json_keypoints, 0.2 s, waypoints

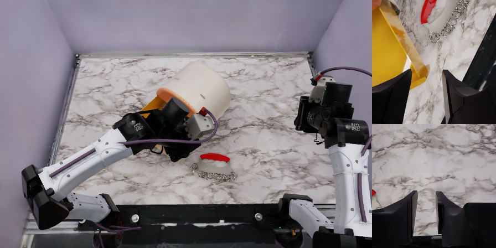R 250 -329 249, 69 -5 -72, -7 -100 0, 26. L 176 41 215, 23 -56 -79, -94 -35 -2, 44. Camera -164 38 965, 49 0 -87, -1 -100 0
{"right": {"points": [166.5, -322.8, 334.9, 251.3, -305.8, 248.6, 247.9, -351.8, 248.6]}, "left": {"points": [147.9, 108.3, 310.3, 145.7, 29.5, 214.3, 205.6, 52.1, 215.8]}}

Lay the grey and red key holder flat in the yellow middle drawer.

{"right": {"points": [166.6, -322.8, 335.1, 251.5, -305.7, 248.9, 248.2, -351.8, 248.8]}, "left": {"points": [157.1, 67.1, 307.5, 150.1, 2.6, 201.6, 211.9, 20.3, 206.3]}}
